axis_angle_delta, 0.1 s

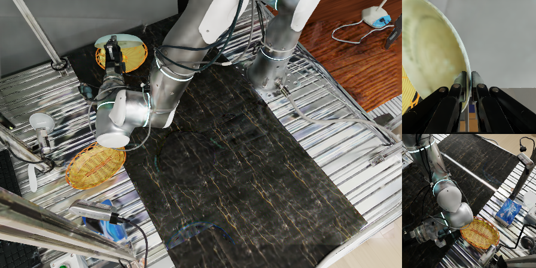R 522 -322 164, -34 -94 2, 1 2 100, 4. Camera 611 507 894, -24 -39 -89, -88 47 3

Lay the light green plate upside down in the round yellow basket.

position: 0.4 1.0 -0.7; rotation: 0.95 -0.31 0.01 6.0; gripper: 1.7
